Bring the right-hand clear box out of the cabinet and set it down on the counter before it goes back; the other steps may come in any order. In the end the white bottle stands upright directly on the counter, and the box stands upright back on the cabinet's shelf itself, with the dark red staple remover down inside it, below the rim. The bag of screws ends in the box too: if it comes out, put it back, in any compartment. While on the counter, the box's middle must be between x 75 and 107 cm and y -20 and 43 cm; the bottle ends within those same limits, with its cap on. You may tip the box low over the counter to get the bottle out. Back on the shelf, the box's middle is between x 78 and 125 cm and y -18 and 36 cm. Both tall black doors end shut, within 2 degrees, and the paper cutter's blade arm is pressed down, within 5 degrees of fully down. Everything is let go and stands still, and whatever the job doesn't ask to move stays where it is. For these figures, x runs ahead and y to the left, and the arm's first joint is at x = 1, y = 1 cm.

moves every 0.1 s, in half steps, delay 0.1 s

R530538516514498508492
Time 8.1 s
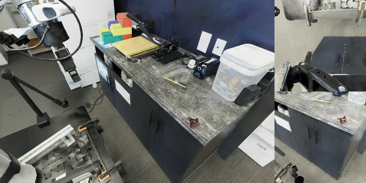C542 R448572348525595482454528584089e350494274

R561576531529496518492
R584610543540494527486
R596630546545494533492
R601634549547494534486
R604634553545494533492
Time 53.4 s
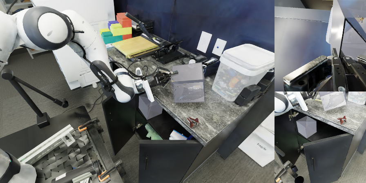C542 R553606408594466507535593493003e427536359

R497520493491500487497
R497520493492500490497
R500520493493500493497
R503518492493500496497
R504518490
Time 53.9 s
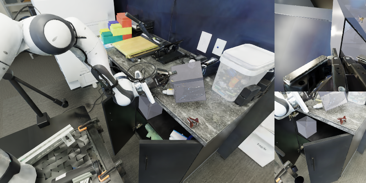C542 R551606409591459508542590491003e427540361

R505518489
R503518488
R502518489
R500514493
R500508496
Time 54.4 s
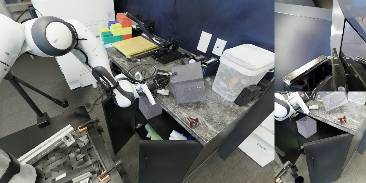C542 R552608408590458509542590490003e427542361

hold
hold
hold
R502468501504502517497
R501438506508502529497
R485424528508494540497
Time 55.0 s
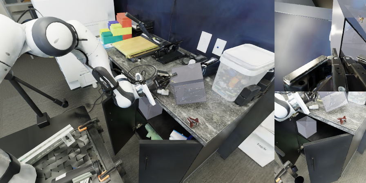C542 R553607409592461509540591491003e427538360

R462418545508488547497
R433434569506478551496
R409452585505472553497
R393472596501468548496
R388482600501468540497
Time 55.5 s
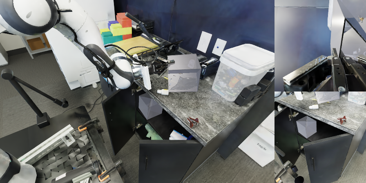C542 R545596424597487521514599499003e422521353

R385492600499468528497
R386498603498468518496
R387504606498466511496
R387508609499466506497
R391512606500468504496
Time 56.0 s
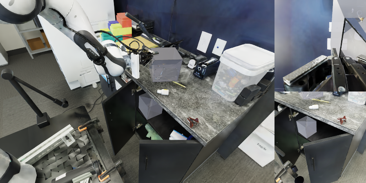C542 R525596446591497541504600500003e417514351

R398516603502468504497
R409526596503470502496
R420538589503474502497
R435548582503478499496
R443550580506480499497
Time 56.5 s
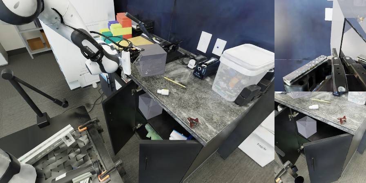C542 R507601462582498558503600499003e415516354

R456548570507484497497
R467544560507488497497
R481540542507492497496
R493534531508496498496e491544530
R499520521507498500497e491532522
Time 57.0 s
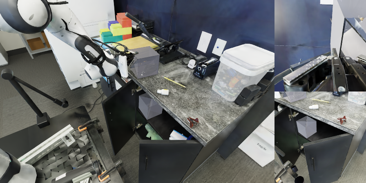C542 R500611470577497564505600499003e414522358

R501506517507498500497
R499504513
R500504512
R500504512503500502526
R500504512503500502526
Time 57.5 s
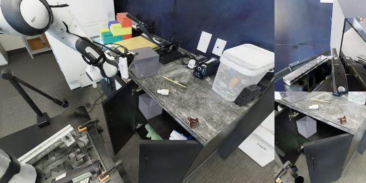C542 R500611471576495564506600501005e413525360

R499504509503500502525
R500508504502500501515
R498514499501502503506
R500514496
R500508496
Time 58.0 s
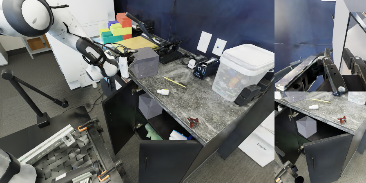C542 R500611473576494565505600502030e413526361

R502502497
R502498497
R502498497
hold
hold
